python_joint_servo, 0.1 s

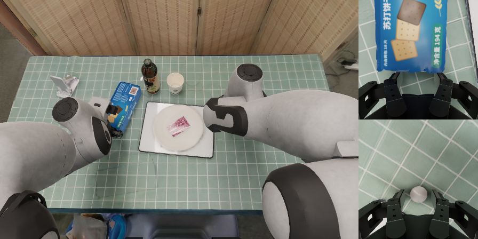R joints 3 29 0 -124 -1 152 17, 558 -217 21, -1 0 -100, -85 -53 1, 44. L joints -21 20 16 -142 -32 167 -2, 493 248 35, 13 -4 -99, -31 -95 0, 54. Camera 224 -33 853, 37 1 -93, 0 -100 -2
right.servo_j([0.061, 0.498, 0.003, -2.169, -0.012, 2.662, 0.299])
right.gripper.move(0.044)
left.servo_j([-0.363, 0.344, 0.286, -2.484, -0.564, 2.914, -0.030])
left.gripper.move(0.054)

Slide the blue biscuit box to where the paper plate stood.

right.gripper.move(0.004)
left.servo_j([-0.368, 0.337, 0.290, -2.490, -0.560, 2.913, -0.034])
